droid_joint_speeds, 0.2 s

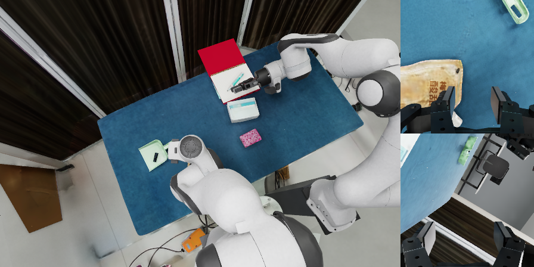R joints -22 37 20 -114 74 106 49, 570 -60 144, 3 98 -19, -48 18 86, 60. L joints 19 -7 -26 -164 -20 166 -99, 384 222 97, 13 -5 -99, 90 -42 14, 38. Camera 169 281 1135, 27 -11 -96, -40 -92 0

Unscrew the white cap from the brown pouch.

[-0.11, -0.15, 0.13, -0.43, 0.60, 0.00, 0.06, 0.29, 0.05, 0.03, -0.22, 0.01, -0.02, -0.09, -0.83, 0.55]
